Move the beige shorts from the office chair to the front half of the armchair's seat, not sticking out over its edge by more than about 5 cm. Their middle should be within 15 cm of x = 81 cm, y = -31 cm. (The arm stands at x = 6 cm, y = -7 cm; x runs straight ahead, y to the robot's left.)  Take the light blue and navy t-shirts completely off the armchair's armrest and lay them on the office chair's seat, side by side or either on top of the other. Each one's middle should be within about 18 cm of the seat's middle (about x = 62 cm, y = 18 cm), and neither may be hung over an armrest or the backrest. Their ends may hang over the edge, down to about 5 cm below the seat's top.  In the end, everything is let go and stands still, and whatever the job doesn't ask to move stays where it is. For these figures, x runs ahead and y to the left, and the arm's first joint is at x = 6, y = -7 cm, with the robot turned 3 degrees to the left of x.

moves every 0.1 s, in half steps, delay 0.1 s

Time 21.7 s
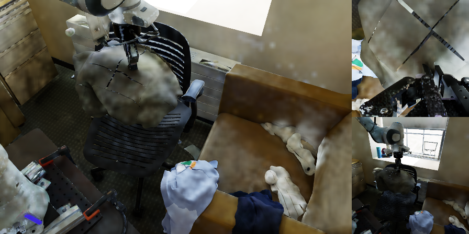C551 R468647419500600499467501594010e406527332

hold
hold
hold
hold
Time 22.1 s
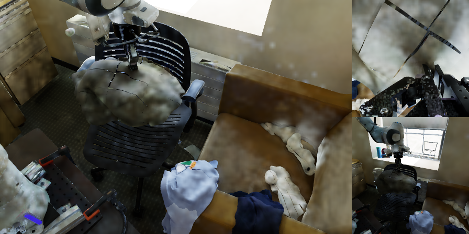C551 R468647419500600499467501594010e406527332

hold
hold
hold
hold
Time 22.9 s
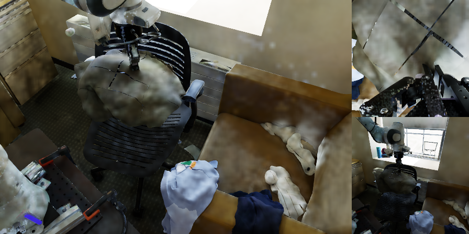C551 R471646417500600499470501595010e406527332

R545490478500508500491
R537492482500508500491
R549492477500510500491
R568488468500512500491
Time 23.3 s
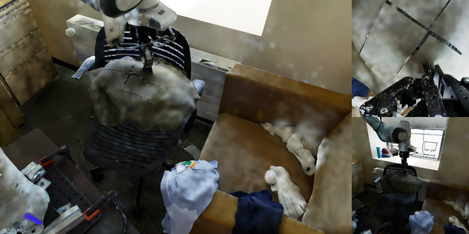C551 R482644412500600500477500597010e408527332

R547492479500508500491
R539494486500508500491
R551494483500510500491
R571492474500512500491
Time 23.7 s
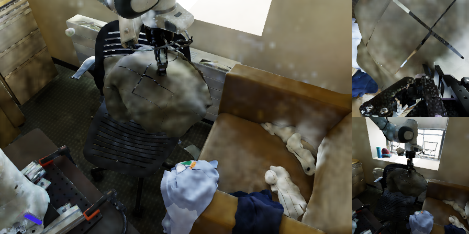C551 R493642407501600500485500599010e411528334

R547496485502508502491
R542498492502508502491
R553498487500510500491
R573498480500512500491
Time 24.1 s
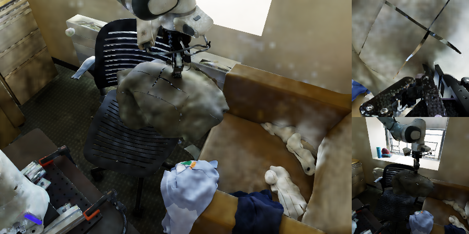C551 R504641403501600500492500600010e416529336

R547500489500508500491
R544500496502508500491
R554500495502510500491
R575504488502512500491
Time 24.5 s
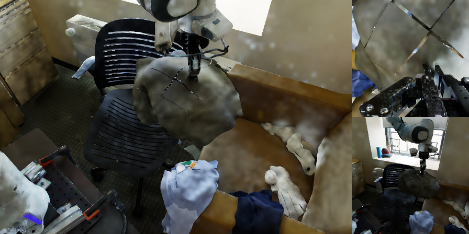C551 R516641401501600501500500600010e421531340

R552506493500508500491
R544504500500508500491
R552502499502510500491
R574508494502512500491
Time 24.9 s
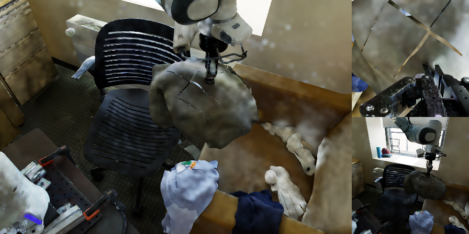C551 R530642399502600501508499600010e429536345

R554508497500508500491
R546506504500508500491
R554504503502510498491
R574510496502512498491
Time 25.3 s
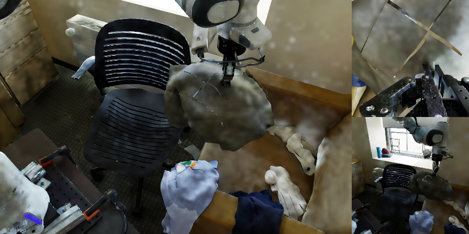C551 R542644399503600501516498599010e437541349

R552512497500508500491
R546506504500508502491
R556502503502510500491
R576508498502512498491
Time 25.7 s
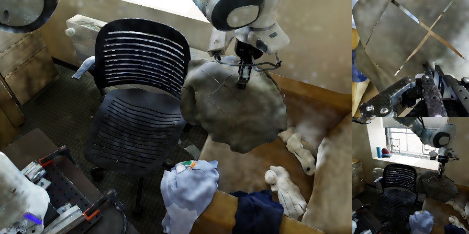C551 R552646398503600501522498598010e443548352

R552512497500508500491
R544512504500508500491
R554514505502512500491
R572522500502514498491
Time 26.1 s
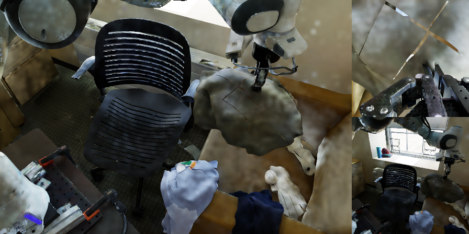C551 R564649398504600502529497596010e452557355

R550520499500510500491
R534526506500506498491
R534536508502506498491
R548556505502508498491
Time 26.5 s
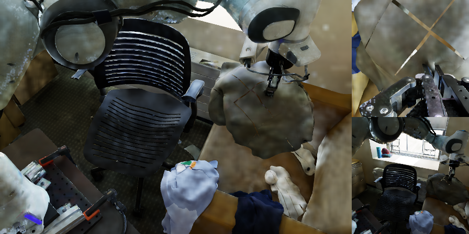C551 R574655398505600502536496593010e459568356

R536540502502506498491
R518538507502502498491
R507544512504500496491
R511570509
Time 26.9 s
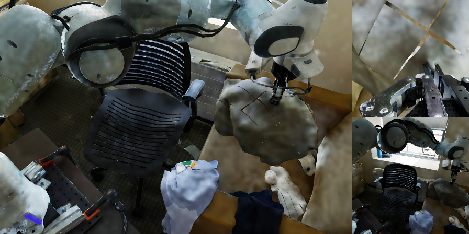C551 R580665399506600503539495592010e464578356

R510554505
R506542508502500498491
R503546510502500496491
R500572508
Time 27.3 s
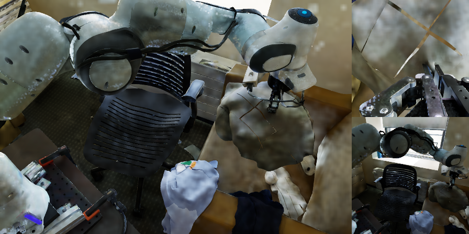C551 R581677400508600504538493592010e466583357

R502556506502498496491
R502542508504500496491
R500546506
R498572508502500496491
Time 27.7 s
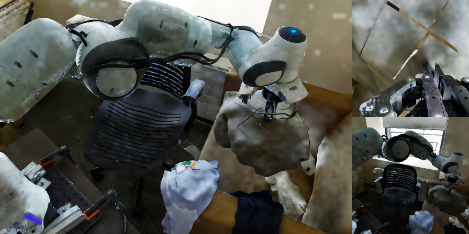C551 R581689401510599505538492592010e467588358

R502554508
R502542508502500494491
R499546510504500494491
R497572510504500492491
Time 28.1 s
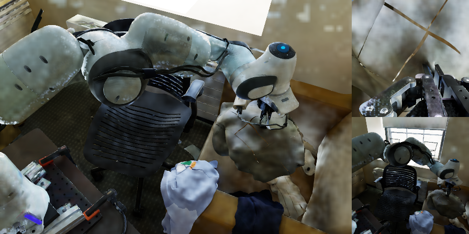C551 R581701402513599506538490592010e468594359

R498556506502500494491
R502542508502500496491
R503544510504500496491
R498572508504500494491
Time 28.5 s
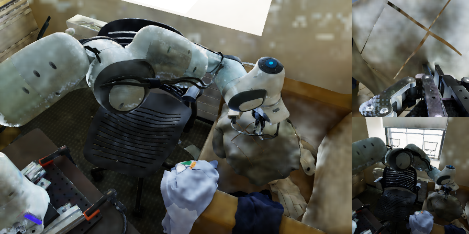C551 R580713404516598507538487592010e468601360

R502554504502498494491
R504536506
R504530504502500498491
R502546502
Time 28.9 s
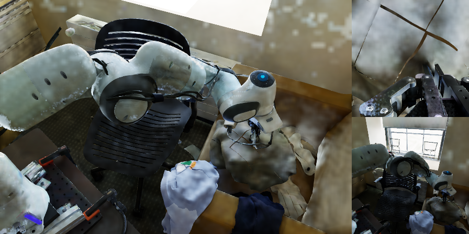C551 R580724405519598509537485592010e468609360

R500534502
R504516502
R504510502
R502522500
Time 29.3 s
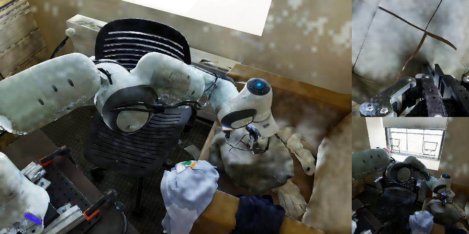C551 R580731405520598509537484592010e468616359

R500524500
R504514502
R502510500
R502514500
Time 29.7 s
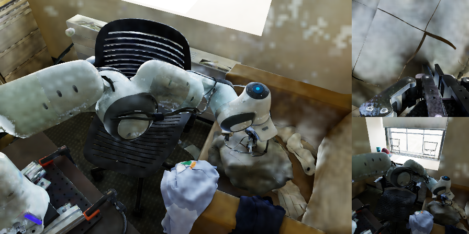C551 R580735405520598509537484591010e468621358

R500516500
R500512498
R500506498
hold
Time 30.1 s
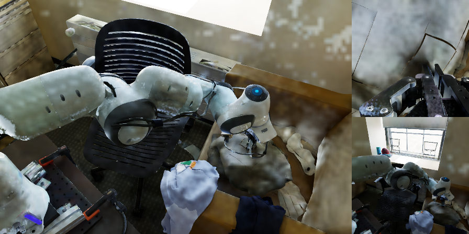C551 R580737405520597510537483591010e468625358

hold
hold
hold
R500500500500500498539
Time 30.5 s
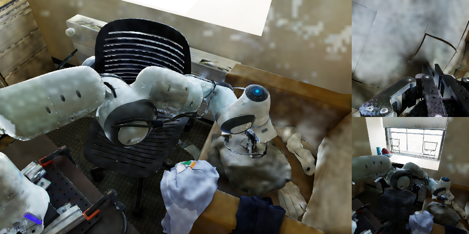C551 R580737405520598509537484591010e468625357

R500500500500500498539
R500500500500500498538
R498498500500500500529
R500500500500500500520
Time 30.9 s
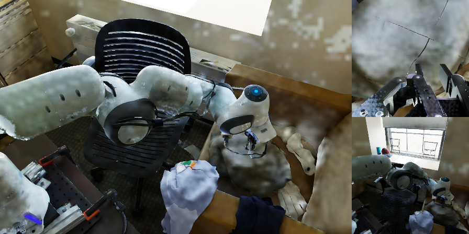C551 R580737405521597509537483591034e468625358

R500500500500500500511
hold
hold
hold
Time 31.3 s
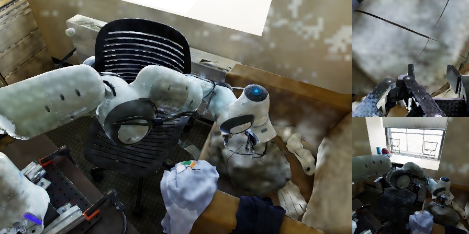C551 R580737405521597509537484591049e468623358

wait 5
R490456493
R477412487
R463388480498492504500e499322520
R457400478496484506500
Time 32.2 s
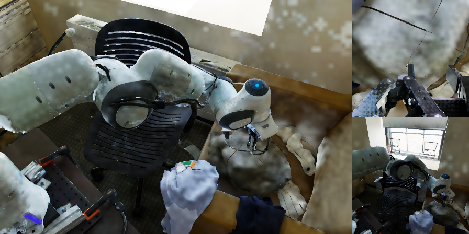C551 R579726403521597509536484592049e468610360

R466432470496474504500
R466440470494468504500
R464432472494466506500
R462432470492466508500
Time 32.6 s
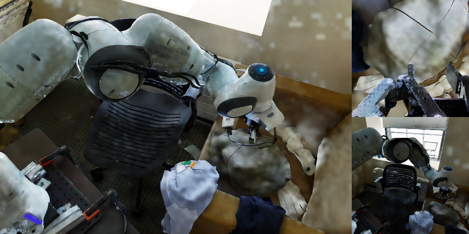C551 R572710397516598509517488598049e466586358

R462436468492466508504
R462436468492464506500
R462434470492464506505
R462434468492466508500
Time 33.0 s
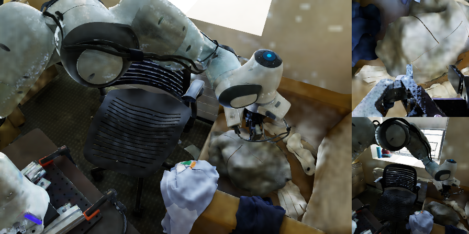C551 R566695391510599506491495599054e463572353

R462436468492466508500
R464434468492466506500
R462436468492466506500
R462436468492464506500
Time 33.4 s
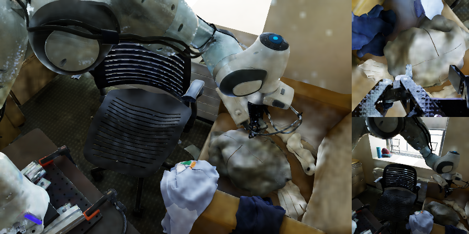C551 R559681384504600502466499594055e458560349

R477464481496480504500
R490490497
R496510504
R498504504
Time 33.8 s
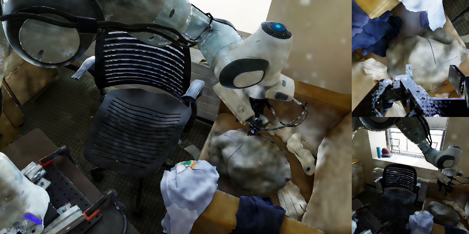C551 R556675380501600500455501590055e454555346

R498496502
R498496500
R496500500
hold
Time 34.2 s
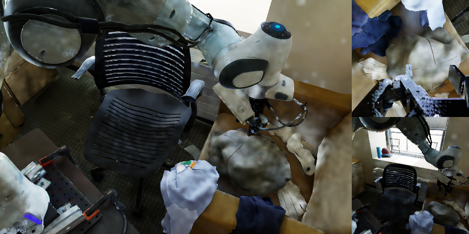C551 R556675380501600500455501589055e455555346

hold
hold
hold
hold
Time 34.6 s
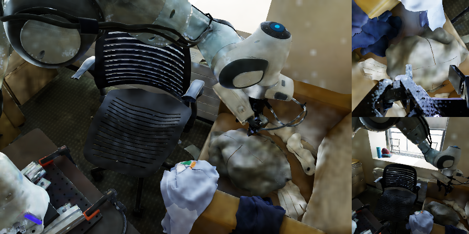C551 R556675380501600500455501589055e454555346

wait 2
R496504492500498500500e500498496
R481514475500488502500e497490484
R459528452500476502500e492478466
R439538437500468502500e485468453
R416540432500460500500e479460445
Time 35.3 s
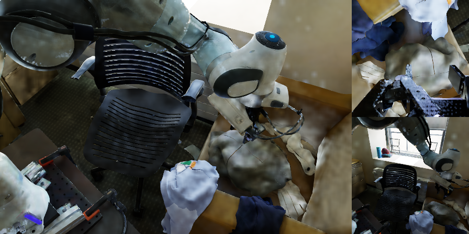C551 R550679373500600499444500583055e453552342

R400538437500454500500e471458443
R389534442502448500500e465456444
R385530450502448500500e461460450
R390524460502452498500e460464458
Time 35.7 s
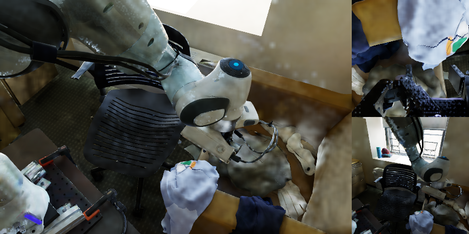C551 R525688359499600499415500553055e447543330

R400518471502458498500e462470468
R421512480502466500500e471478478
R455506486502480500500e483488487
R486500495500494500500e494496496
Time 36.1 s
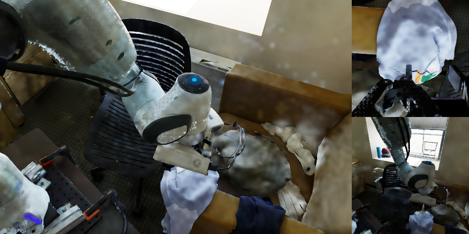C551 R509691355500600500405500532055e441538325

hold
hold
hold
hold
